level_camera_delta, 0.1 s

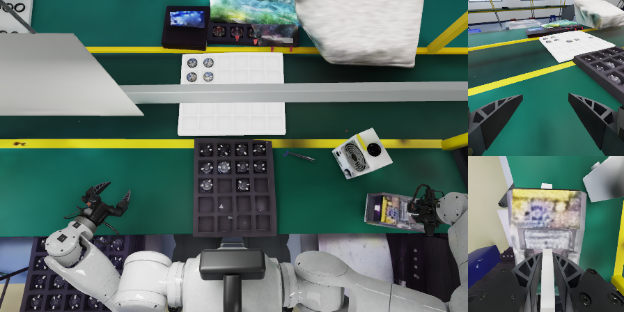R 642 934 12, 8 100 -2, 18 0 98, 14. L -425 968 101, 28 59 75, 93 2 -37, 90. Camera 1113, 0 97 23, 100 0 0

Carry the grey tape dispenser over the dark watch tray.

R484499502500500500486
